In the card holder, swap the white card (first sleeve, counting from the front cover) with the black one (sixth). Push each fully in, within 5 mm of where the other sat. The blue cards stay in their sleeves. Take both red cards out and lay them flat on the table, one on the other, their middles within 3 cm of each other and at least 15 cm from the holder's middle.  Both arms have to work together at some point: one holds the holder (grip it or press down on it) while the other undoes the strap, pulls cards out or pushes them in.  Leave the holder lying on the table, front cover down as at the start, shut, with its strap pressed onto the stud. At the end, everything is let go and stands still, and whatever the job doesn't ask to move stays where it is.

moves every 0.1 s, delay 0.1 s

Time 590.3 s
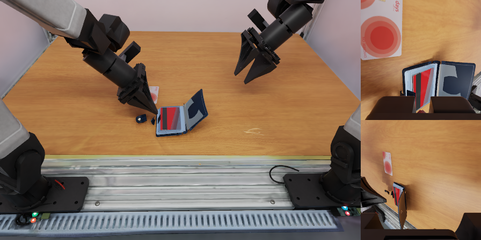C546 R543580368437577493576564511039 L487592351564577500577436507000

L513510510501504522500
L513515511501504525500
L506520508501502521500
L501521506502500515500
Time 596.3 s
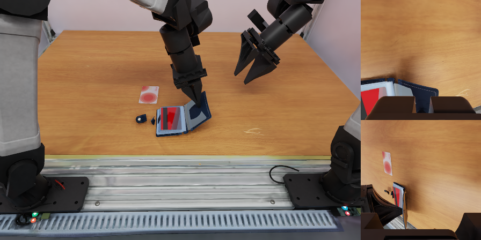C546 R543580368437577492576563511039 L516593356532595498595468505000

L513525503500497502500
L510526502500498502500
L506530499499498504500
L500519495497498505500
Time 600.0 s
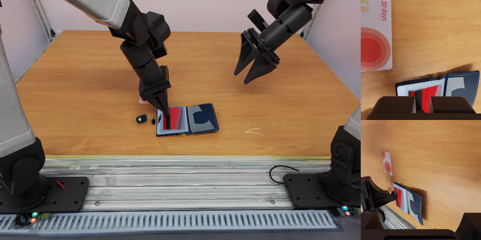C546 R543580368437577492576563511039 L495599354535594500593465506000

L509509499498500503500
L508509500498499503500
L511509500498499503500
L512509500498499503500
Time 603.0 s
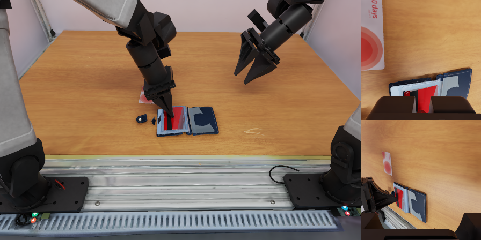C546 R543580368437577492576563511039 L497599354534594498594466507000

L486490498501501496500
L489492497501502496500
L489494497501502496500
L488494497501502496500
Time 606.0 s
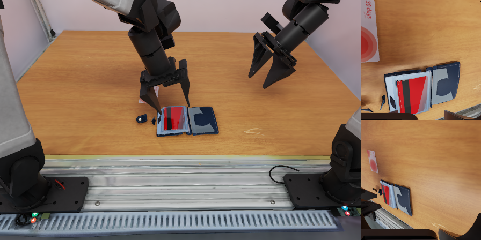C546 R554582367443582492581558509056 L499592353533594498594467505074

R503493498503499499500 L506510504500498503500
R503494499503500499500 L506512504500498503500
R502497500 L507513504500498503500
L506513502499498503500
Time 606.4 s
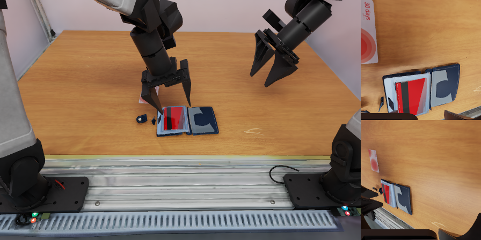C546 R555580367444582493582557511056 L500593354532595499595468505074

L505511501499499503500
L504510501499499503500
L504509501
L504509501
L504509501
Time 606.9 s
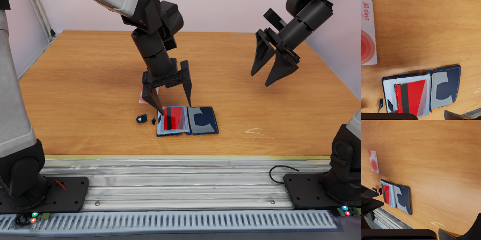C546 R555580367444583494582556511056 L500594354532595498595468506074

L504506502
L504501504
L504498505
L503498503
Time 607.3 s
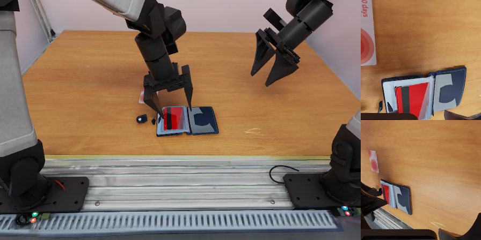C546 R555580367444583494582556511056 L501596354529596497595471507074

hold
hold
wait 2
L501502500500500505500
L501504500500500510500
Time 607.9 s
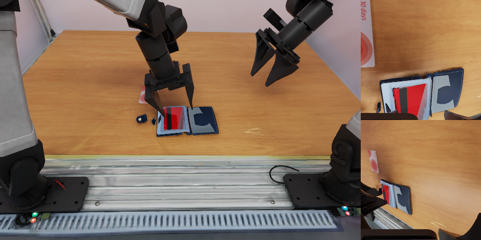C546 R555580367444583494582556511056 L501596355529596498595471507074

L501505500499500513500
L500506501500499515500
L499507502501499511500
L498507502501499506500
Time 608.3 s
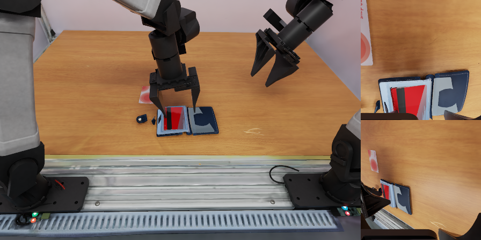C546 R555580366444583494582556511056 L503597354517599496598483506074

L496506501500499503500
L496508501
L500508500
L502508500
L505507500
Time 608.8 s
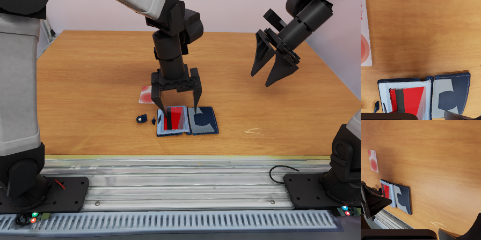C546 R555580366444583494582556511056 L503598354515599497599486506074

L508507500
L510507501
L512506501
L512504501500499497500
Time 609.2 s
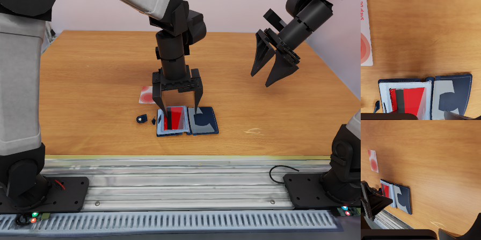C546 R555580366444583494582556511056 L503598354511599497599489506074

L512502501500499495500
L511500500500500494500
L511498500500500493500
L511496500500500492500
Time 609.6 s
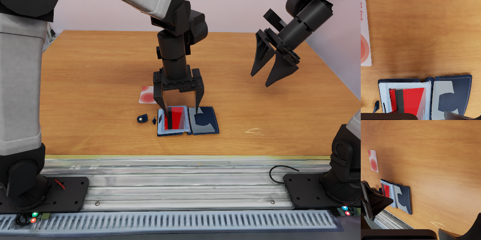C546 R555580366444583494582556511056 L504598355511599497599489507074

L511494500500500490500
L510494499500500491500
L506495497498500493500
L502497495498500496500
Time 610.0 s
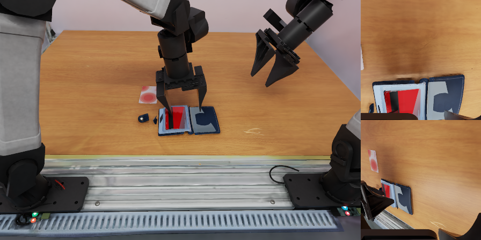C546 R555580366444583494582556511056 L507598356516599499599484506074

L501497495498500496500
L500497495498500497500
L499497494498500497500
L499497494498500497500
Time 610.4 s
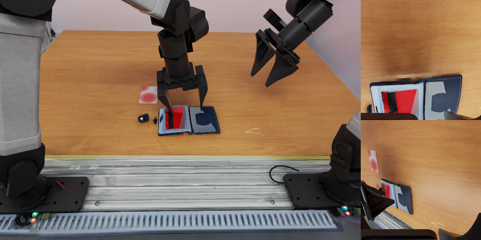C546 R555580366444583494582556511056 L507597356518598500598483506074

L499498494497500498500
L498498496
L498498498
L497499499
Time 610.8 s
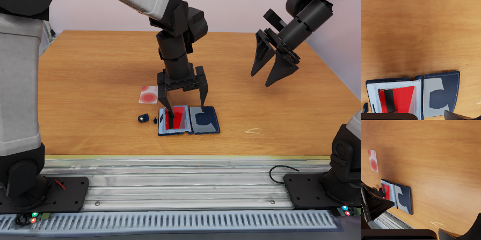C546 R555580366444583494582556511056 L508597355521598497598480506074

L497499500
L497499501
L498499502
L499499503
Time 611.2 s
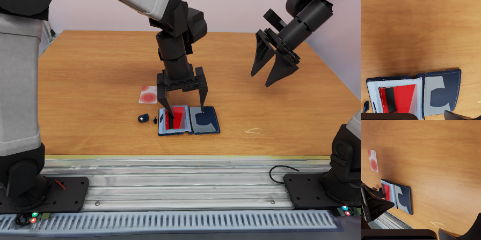C546 R555580366444583494582556511056 L508597354520598496598480506074

L499499503
L499499503
L499499503
L499499502
L500500502
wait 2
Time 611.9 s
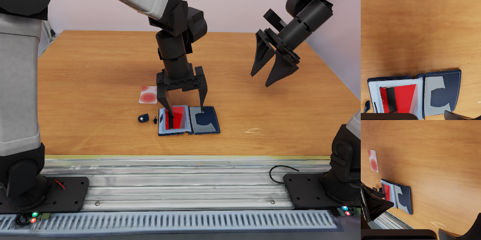C546 R555580366444583494582556511056 L507597354520598497598480506074

hold
L495495502501500496482
L490490504501500492482
L487485504500500489478
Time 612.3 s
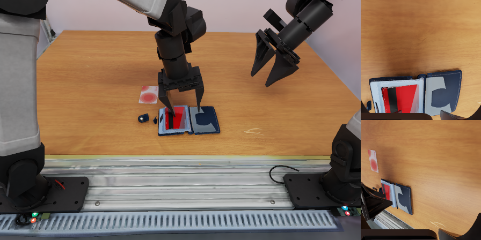C546 R555580366444583494582556511056 L507597354520598498598480507061

L488484503500502487489
R486504496500500501482 L487492500500504484479
R472508491500500502482 L485500498499505482493
R465509489500500502493 L484505496498505483493
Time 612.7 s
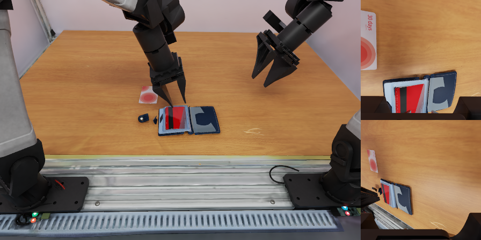C546 R554582366444583493582556510038 L501592358534594503593466510027

R459505488500500503489 L484506495498506482492
R458503489501502503480 L485504495499507481485
R460502489500503503492 L487502495499507481500
R460502487499503503489 L487502496500507480489
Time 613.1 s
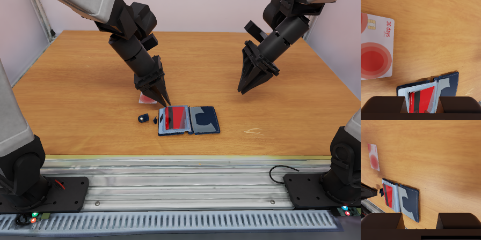C546 R542587362443582492581557513015 L493594360549587503586451511012

R459503488499503504481 L487502496500507479486
R461503488499503503494 L486501495500506481500
R466504489498503503500 L493499493500506486500
R470505492498503502500 L501498492500507491500
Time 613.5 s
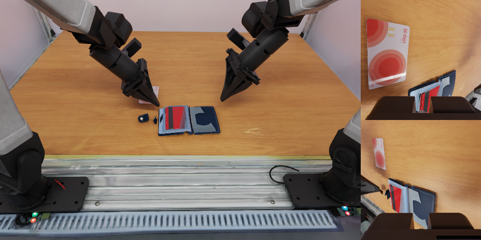C546 R529590358441580492579560513000 L487595361564577504576436511000

R472507493499503502500 L505497493501506494500
R473510493498503501500 L504499495501505496500
R476513492497502500500 L503500496501504497500
R479514493497502500500 L503501497501504497500
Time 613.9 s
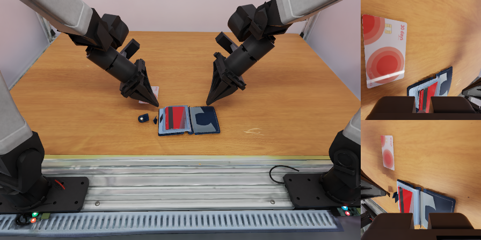C546 R521592356438578494577562513000 L487594360567574502574433509000

R483514494497502499500 L502501497501503498500
R489511496498502498500 L501502497
R490510497498502498500 L500503497
R491510498 L500502499
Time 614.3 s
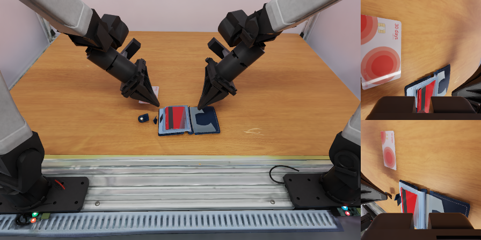C546 R515594354437577493577563512000 L488594359569572501572431506000

R491510497 L500502499
R491510497
R490510497500501499500
R490510497
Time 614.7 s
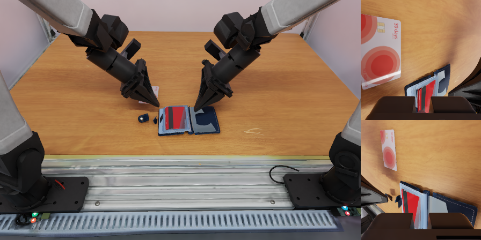C546 R513596353437577494577563511000 L488594359569572501572431505000

R493510497
R496508498
R498507499
R498506500
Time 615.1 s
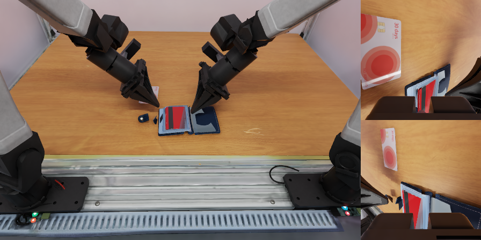C546 R511597353437577494577563511000 L488594359569572501572431505000

R498506499
R498506500
R498505499
R499503500
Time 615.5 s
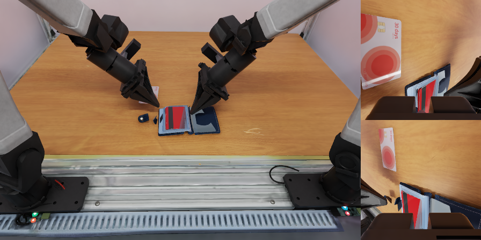C546 R511597352437578494577563510000 L488594359569572501572431505000

hold
hold
hold
R497502500
R495503500
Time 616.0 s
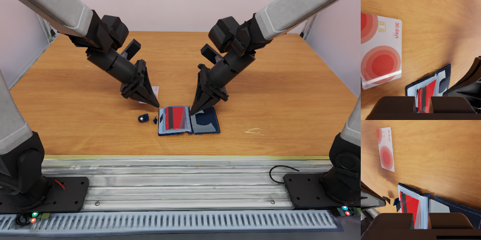C546 R510598352438578494577562510000 L488594359569572501572431506000

R494504499
R495503499
R496503500
R498503501
